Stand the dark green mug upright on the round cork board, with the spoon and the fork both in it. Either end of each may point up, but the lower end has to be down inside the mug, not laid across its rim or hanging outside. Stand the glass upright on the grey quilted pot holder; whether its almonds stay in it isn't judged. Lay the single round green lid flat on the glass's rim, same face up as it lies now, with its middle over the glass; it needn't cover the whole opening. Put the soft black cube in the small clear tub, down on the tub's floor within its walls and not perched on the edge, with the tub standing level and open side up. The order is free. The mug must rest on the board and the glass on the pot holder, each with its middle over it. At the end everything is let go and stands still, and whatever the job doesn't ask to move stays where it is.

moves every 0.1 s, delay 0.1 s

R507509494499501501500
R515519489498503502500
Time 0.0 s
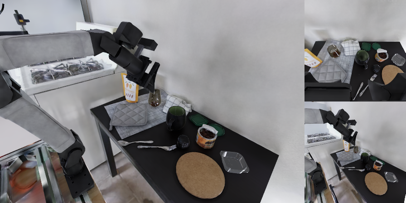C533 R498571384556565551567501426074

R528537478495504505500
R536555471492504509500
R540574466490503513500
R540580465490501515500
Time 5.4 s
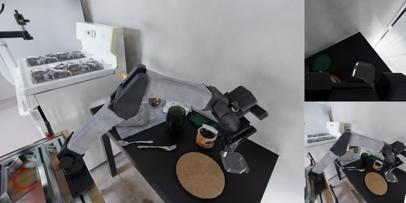C533 R583615347564576514518503402040

R508513479498508503490
R503509482498506502490
R499505484498504502490
R499501485498504501490
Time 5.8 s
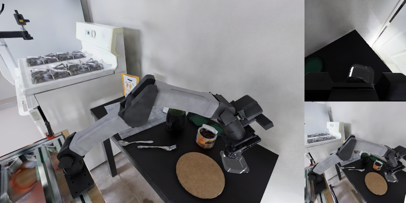C533 R587621345563577511513504401040

R499500485498504501490
R499500485498504501490
R499500485498504501490
R499500485498503501490
R499500487498503501490
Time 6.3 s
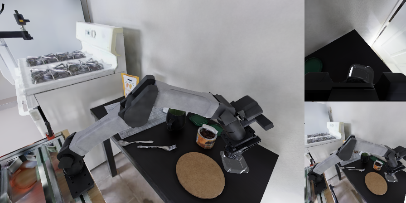C533 R587621344563577510512503401040

R498500491
R498500496
R498500501
R498500503
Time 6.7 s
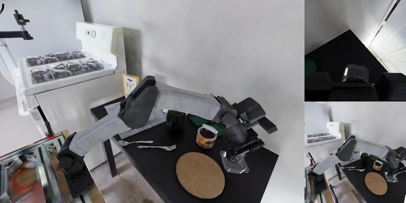C533 R587621341563577507509502400040

R498500503
R499499503
R500499503
R500499501
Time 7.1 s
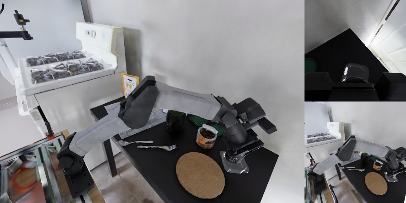C533 R586622340562578507509502400040

R501498501
hold
hold
hold
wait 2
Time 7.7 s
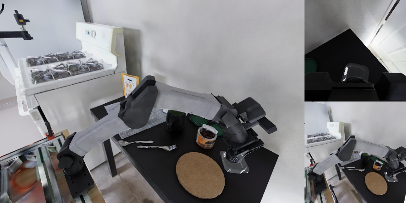C533 R586621340562578507509502400040

R502507500
R504514499
R506522499
R508527500
R509525501
R509523501
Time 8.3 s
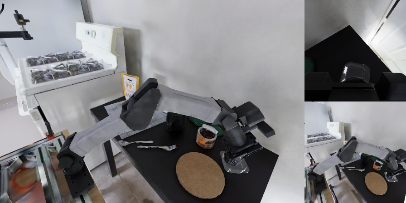C533 R587625341561579507509502400040

R506525501
R502524501
R501515501501500500521
R502508500501500499521
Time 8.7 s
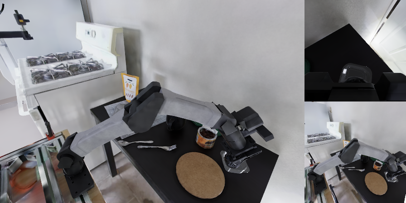C533 R588630341561579507509502400040

R502507501501500499520
R501507501
R501507500
R500508500
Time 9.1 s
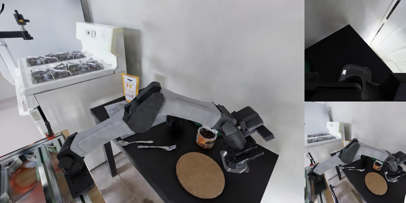C533 R589630341562578507509502400060

R498509500
R496509500
R499494500500500499500
R501479501500500497500
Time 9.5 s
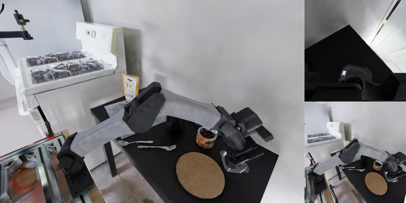C533 R589631341563578507509502400060

R497457500500500496500
R492437500501500496500
R478419509502497499500
R466404519504494501500
